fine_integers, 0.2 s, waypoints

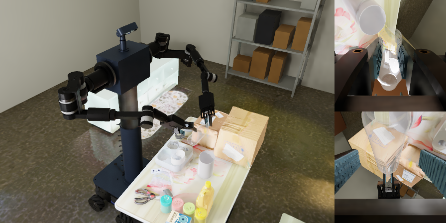R 576 -126 350, 35 65 -68, -83 -12 -54, 77. L 599 75 287, 50 -66 -56, 80 10 59, 19. Camera 1215 -1298 1400, -46 68 -56, 83 56 0
57637,-12618,35040,-18863,13447,1303,7711,59891,7493,28675,16417,14182,-792,1932

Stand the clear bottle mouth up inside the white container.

57520,-12591,35260,-18890,13420,1299,7802,59892,7493,28676,16418,14180,-791,1404
